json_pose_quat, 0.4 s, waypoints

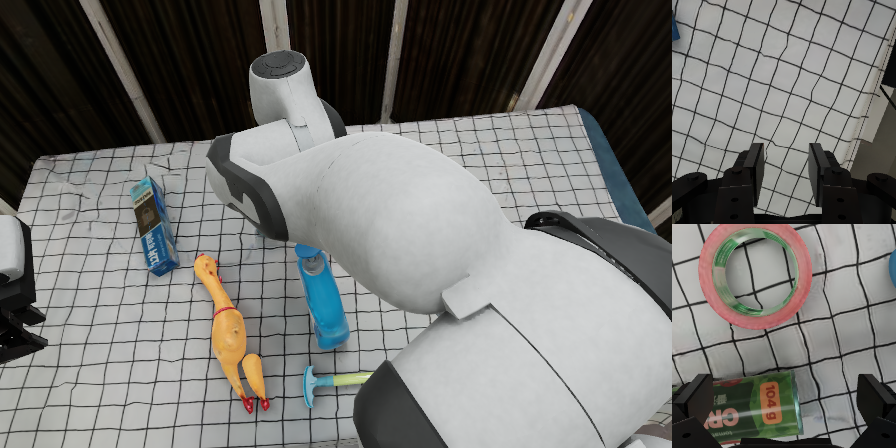R 576 56 147, 0 -1 -100, -96 28 0, 85. L 309 387 312, 0 0 -100, -95 -31 0, 28. Camera 120 20 851, 50 -4 -87, -8 -100 0
{"right": {"position": [0.576, 0.056, 0.147], "rotation": [0.001, 0.599, -0.800, 0.003], "gripper": 0.085}, "left": {"position": [0.309, 0.387, 0.312], "rotation": [0.000, 0.810, -0.586, 0.002], "gripper": 0.028}}

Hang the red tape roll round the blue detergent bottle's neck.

{"right": {"position": [0.625, -0.019, 0.137], "rotation": [0.000, 0.709, -0.705, 0.000]}}
